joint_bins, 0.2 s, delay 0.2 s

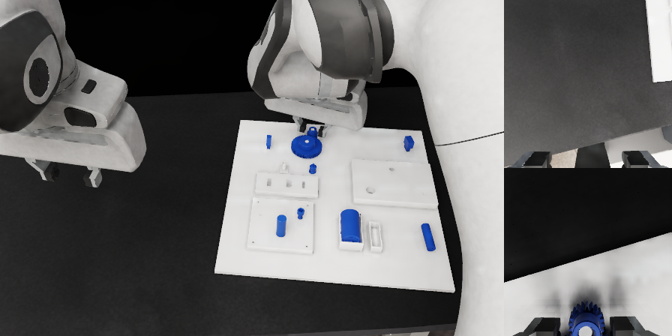R joints 19 47 -14 -100 18 145 66, 650 -186 28, 0 0 -100, -45 -89 0, 30. L joints -4 -31 -6 -163 -4 132 53, 332 191 257, 0 0 -100, -26 -97 0, 43. Camera -121 3 710, 70 -6 -71, -8 -100 0

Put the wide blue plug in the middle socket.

130 121 126 124 127 125 129 95 128 128 128 128 128 128 128 141
